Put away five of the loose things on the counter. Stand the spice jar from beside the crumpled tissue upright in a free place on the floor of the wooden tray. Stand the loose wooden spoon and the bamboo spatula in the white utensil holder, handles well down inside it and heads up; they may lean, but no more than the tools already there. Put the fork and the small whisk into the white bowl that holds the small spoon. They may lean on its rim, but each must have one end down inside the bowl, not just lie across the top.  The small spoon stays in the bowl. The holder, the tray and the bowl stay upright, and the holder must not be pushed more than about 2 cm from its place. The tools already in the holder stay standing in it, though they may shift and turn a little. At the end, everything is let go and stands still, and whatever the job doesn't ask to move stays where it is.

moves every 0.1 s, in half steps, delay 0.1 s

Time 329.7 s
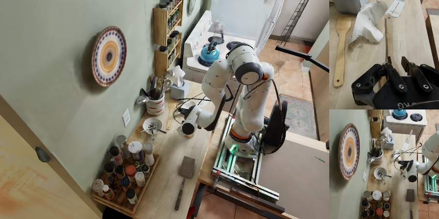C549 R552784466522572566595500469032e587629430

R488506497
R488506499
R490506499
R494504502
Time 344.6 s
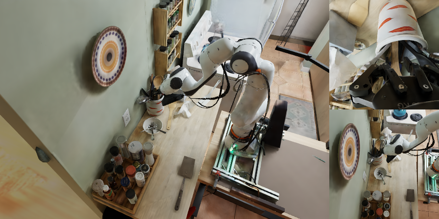C549 R490749509469576557411499454042e594629445

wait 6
R509488486
R513474477
R522458461
R531448452
R541460442492504494500
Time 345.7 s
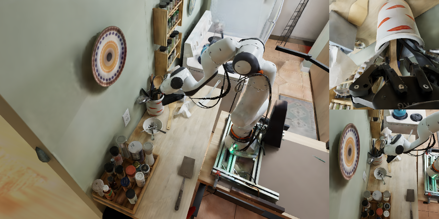C549 R491744506469575558411498455042e597627441

R549476441486510491500
R562516435475520487500
R572550434467528482500
R578594434453538479500
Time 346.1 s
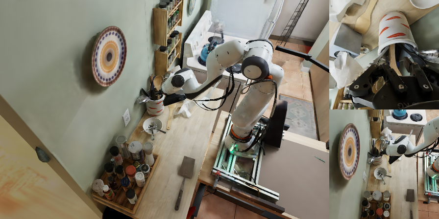C549 R497743497477582552407497464042e601625434

R578624438445546479500
R569644450437550482500
R556660461433554488500
R535654480436550492500
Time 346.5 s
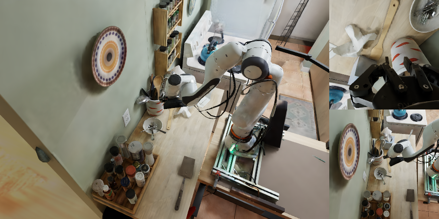C549 R510760488495595530400498491042e598627437

R520644497440546497500
R499612510452536501500
R485588517462526504500
R477556517476516505500
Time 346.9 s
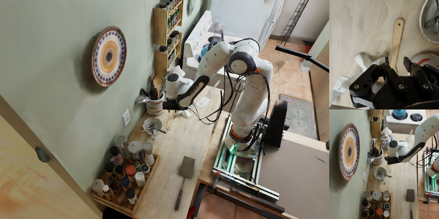C549 R515778486502600506401501514042e591631447

R475534513486508505500
R476518507492502506500
R480510505494500506500
R482508505494500506500
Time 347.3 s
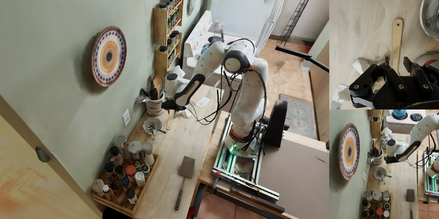C549 R515781487502600502401502517042e588633452

R482508505494500506500
R484508505496498504500
R490508505
R494508504
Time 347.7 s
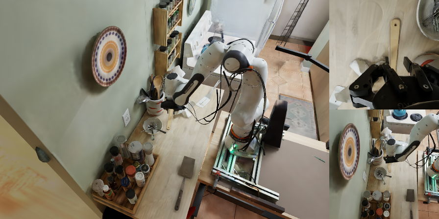C549 R513781488500600500401500517042e587634453

R498504500
hold
hold
R500496498
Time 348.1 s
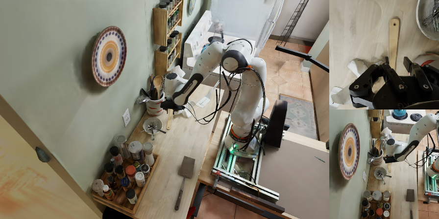C549 R512782488500600500401500516042e587634455

R502496498
R502496500
R502496500
R502496500
R502496500
R502496500
R502518500
R500540502500496500500
R498568502
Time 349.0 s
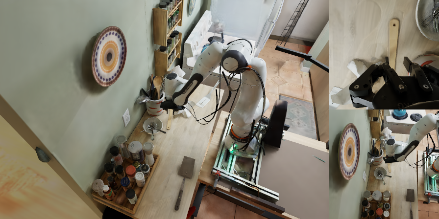C549 R512783488500600499401500516042e586635456

R500594502
R500594504
R498582504
R494560504
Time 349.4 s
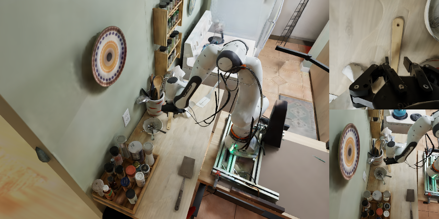C549 R513793487499600498401500514042e582639460

R492542506
R492532506
R494526506
R496522506
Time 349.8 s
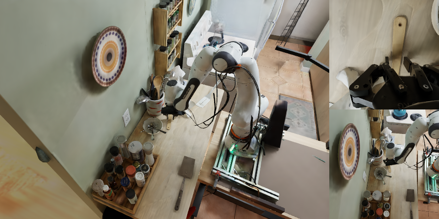C549 R512797487499600498401500514042e579642462

R496518506
R498516506
R498514506
R498514504
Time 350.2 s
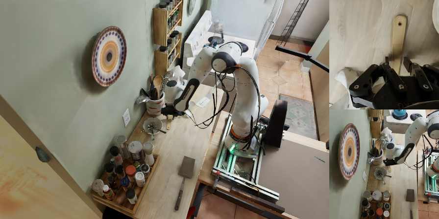C549 R512798488500600499401500514042e578643463

R498510502
R498506500
hold
hold
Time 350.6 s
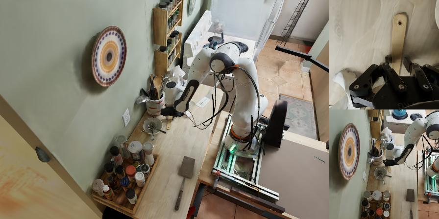C549 R512800488500600500401500514042e577644463

hold
hold
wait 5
R502496500500498500460
R502496500500498500460
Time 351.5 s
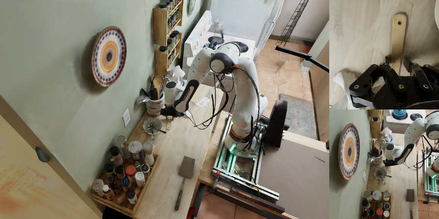C549 R512800488500600500401500514038e577644463

R502496500500498500461
R506494498500498500471
R506494498500498498477
R506494498500498498477
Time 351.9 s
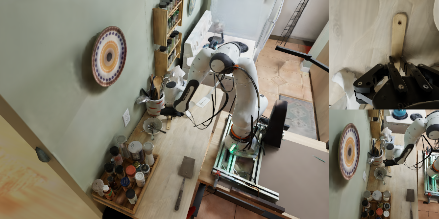C549 R511799488500600500401500514023e577643463

R506494498500498498477
R506494498
R506494498
R506494498
R506494498
R505490486498496500490
R503488476496494500490
R502476464498492500490
R502464458498492498490
R510436459504498498490
R518412461510502497490
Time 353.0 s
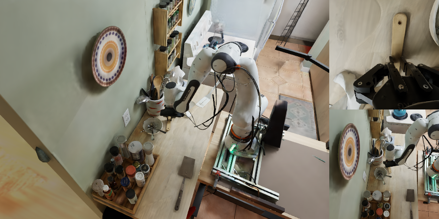C549 R511796483500600500401500510023e579640459

R527406449512502497490
R534408438514502497490
R541426406510498499490
R549444383508492498490
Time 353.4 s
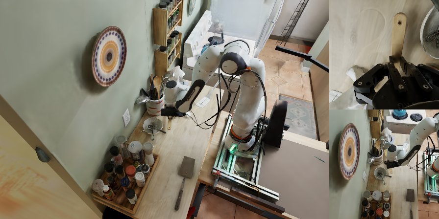C549 R513784476501600507400500507023e585633449

R552468357502492498490
R551484343498494500490
R547504338494498500490
R541522342490502501490
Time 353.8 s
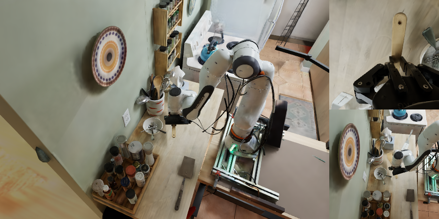C549 R519781454502600508400502500023e591629438

R530542367488504503490
R520558393484506505490
R510568428486506505490
R501576454486506505490
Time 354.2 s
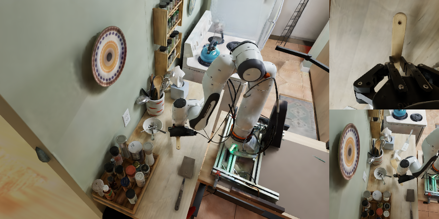C549 R525786437502600504400502499023e590629435

R493570474490506503490
R491560483492506502490
R487546487494506502490
R479536489494506504490
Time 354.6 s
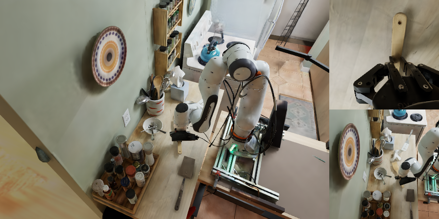C549 R527794435502600502400502500023e584632438

R476528491496506504490
R478524491496504504490
R480520491496504504490
R480518491496504504490
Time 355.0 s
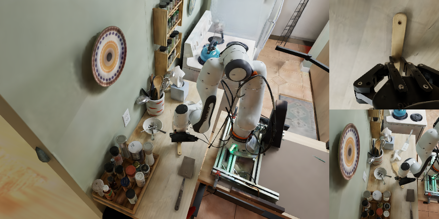C549 R526796434502600501400502500023e581633439

R482516493496504502490
R482514493496504502490
R482514493496504502490
R482512493496504502490
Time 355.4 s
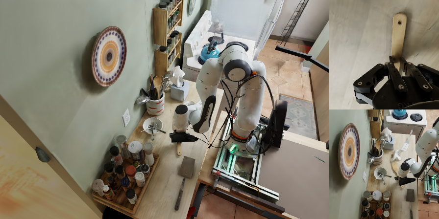C549 R526796434502600501400502500023e580634440

R484512493496504502490
R488510495
R494506498
hold
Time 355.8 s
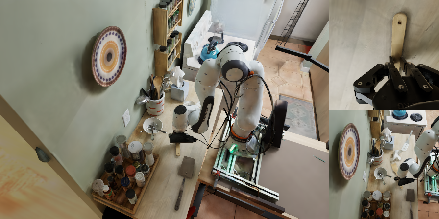C549 R524798433501600499400501501023e578635440

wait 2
R502496502
R502496502
R502496502
R502496500
R502496500
R502496500
R502496500
R502496500500500500516
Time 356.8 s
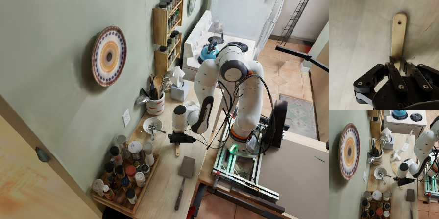C549 R524798433501600499400501501023e577635441

R502496500500500500516
R502496500500500500516
R502496500500500500509
R504498500
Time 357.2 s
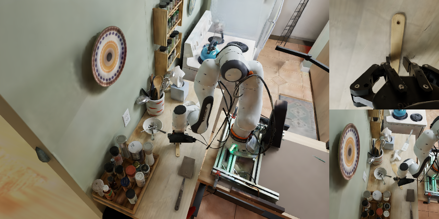C549 R523798433500600499400500502039e578635441

R506500498
R506500498
R504500498
hold
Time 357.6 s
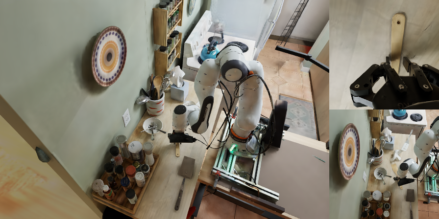C549 R524798433501600499400501502039e578635441

hold
hold
R500482502
R500464502
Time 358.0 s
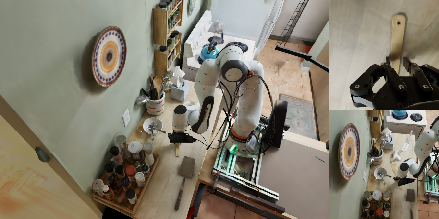C549 R524797433501600499400501503039e579634440

R501452510494498500500
R505446518488498499500
R508452529482496499500
R510458533478496499500
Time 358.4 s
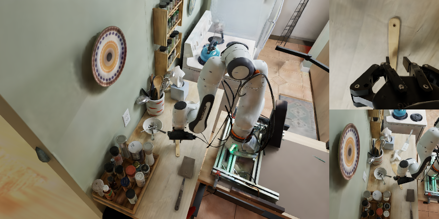C549 R523791434499600492400500504039e585631440

R508466535472496498500
R504472532466496500500
R500476540452496501500
R489478545440496501500
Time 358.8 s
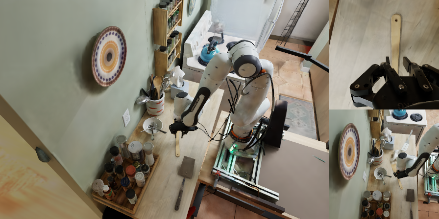C549 R527787440500597477400501504039e591629443

R481488549432496502500
R471500548428498506500
R468528536434500506500
R466550528442502507500
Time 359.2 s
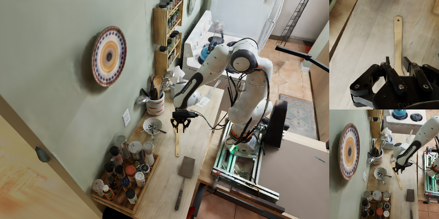C549 R528784448501587450400502502039e592633454

R469560512460502504500
R474562505474498503500
R480554499484496499500
R484546503492496500500
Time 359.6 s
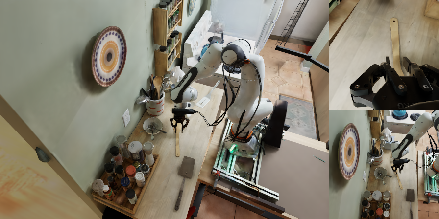C549 R526791449497577437400500504039e590640469

R486538507
R487536509
R489534511
R491534512
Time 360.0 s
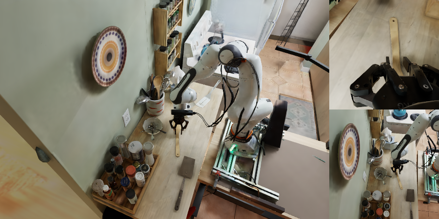C549 R526794449497576435400499504039e589644473

R491530512
R491528514
R491524514
R491524514
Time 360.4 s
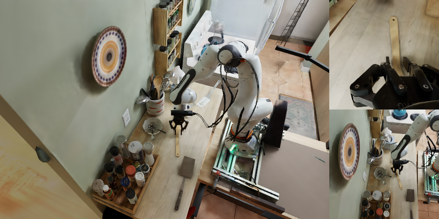C549 R525794448497576435400499504039e588644474

R493522512
R493522512
R493520510
R494516506
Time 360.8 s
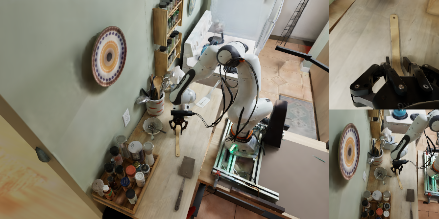C549 R525796450498577436400499502039e587646475

R496508502
hold
hold
R502496500
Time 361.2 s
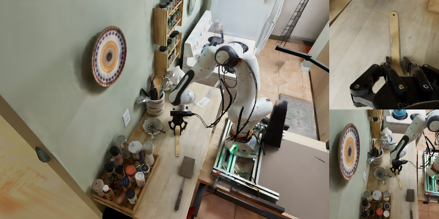C549 R524798450498576435400499502039e586647477

R502496500
R502496500
R502496500
R502496500
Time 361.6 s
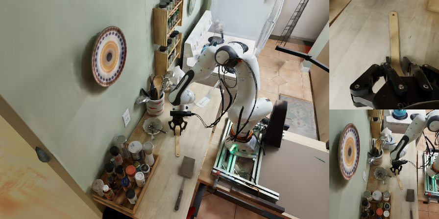C549 R524798450498576435400500502039e586648477

R502496500
R502496500
R502496500
R502496500500500500461
R502496500500500500461
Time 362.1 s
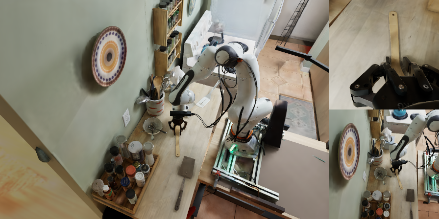C549 R524798450498576435400500503035e586647477

R502496498500500500464
R502498498500500498474
R504498496500500498478
R504498496500498500478
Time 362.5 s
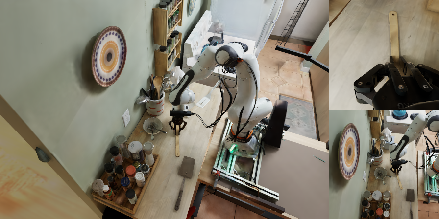C549 R524798450498577436400500503022e586647476

R504498498500498500478
R504498498
hold
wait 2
R500486500
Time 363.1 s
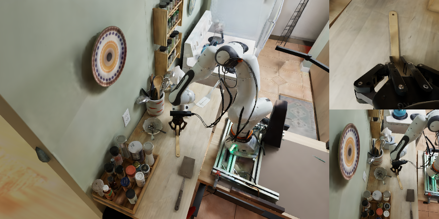C549 R525797450499577436400500502022e587646475

R500474500
R498452500
R498432500502500500490
R488402507516498499490
R479378513528496500490
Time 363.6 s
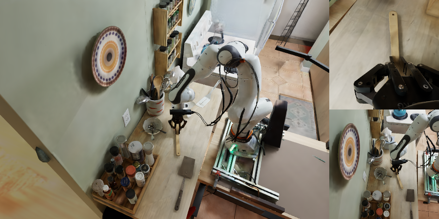C549 R524791451500578438400500499022e589641468

R468356528544490501490
R464344540556488501490
R463342556562484504490
R464344568566482504490
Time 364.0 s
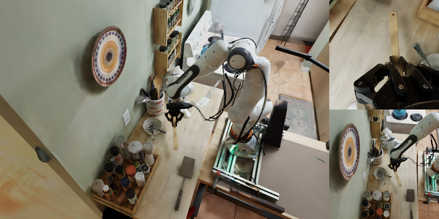C549 R516770456502591458400499493022e594630448

R464350576566482506490
R459352582566482508490
R451354581564480510490
R447354579561480512490
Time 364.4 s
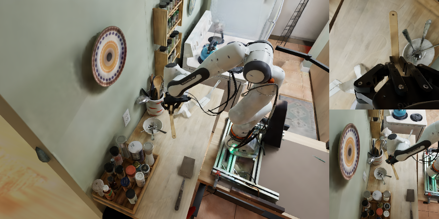C549 R510749468501600493402500482022e602625425

R443356579559480513490
R439358579559480517490
R435360582561478522490
R433362584563478524490
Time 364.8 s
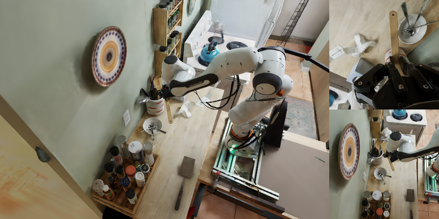C549 R503727480493596526404501471022e608626412

R433376584561478523490
R435388584559478523490
R442424577553480523490
R450456571547482523490
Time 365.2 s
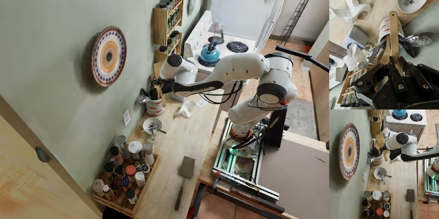C549 R494709492478582553408500460022e608628403

R461492560537486518490
R467512548529490516490
R476512533517494511490
R483504519510496509490
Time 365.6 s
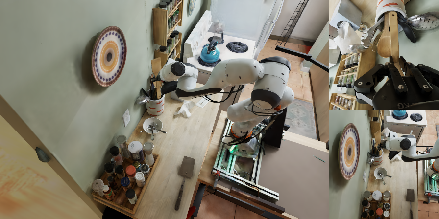C549 R490709499469570565410501456022e604630399

R485494511504496506490
R486490507502496506490
R486492507502496504490
R486494507
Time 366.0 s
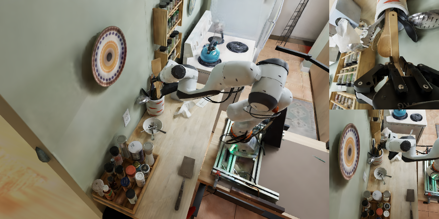C549 R489709499468568566411501455022e602631398

R488496507
R490498505
R492498502
R494498500
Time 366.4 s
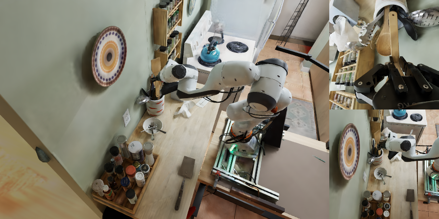C549 R489708500466567566411501454022e601631398

R494498500
R494500500
R496500500
hold
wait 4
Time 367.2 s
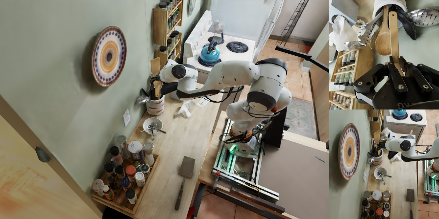C549 R488708500466567566411500454022e601631398

hold
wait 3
R502514500
R502532500
R502554498
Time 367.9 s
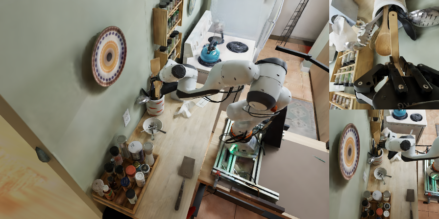C549 R488709500466568566411501454022e600631399

R502572496
R504586494
R506594494
R508596496
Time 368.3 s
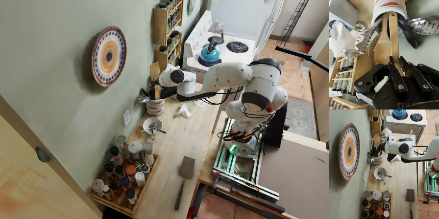C549 R487721500466569565412501453022e594633399

R512596499
R514592501506502502490
R514588501508502502490
R514576503508504500490
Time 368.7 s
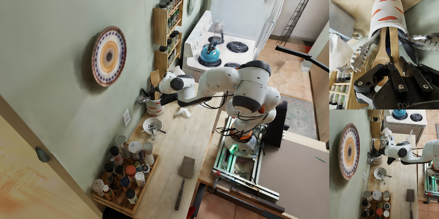C549 R487734499465570563412499453022e586636398

R516562505508504500490
R514552507508504500490
R512546507508502502490
R512544507506502502490
